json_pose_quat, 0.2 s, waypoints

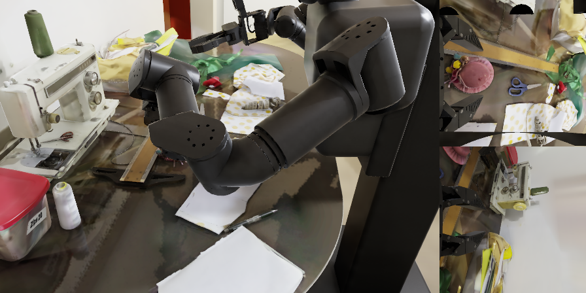R 402 -412 216, 92 26 -29, 26 -96 -2, 50. L 411 -77 80, 3 -59 -81, -100 -6 0, 97. Camera 209 822 612, 6 -83 -55, -100 -8 1
{"right": {"position": [0.402, -0.412, 0.216], "rotation": [0.087, -0.796, -0.102, -0.590], "gripper": 0.050}, "left": {"position": [0.411, -0.077, 0.080], "rotation": [0.215, 0.691, -0.652, 0.226], "gripper": 0.097}}

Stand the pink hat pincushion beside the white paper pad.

{"right": {"rotation": [0.088, -0.797, -0.101, -0.589]}, "left": {"position": [0.411, -0.075, 0.056], "rotation": [0.215, 0.694, -0.650, 0.223]}}
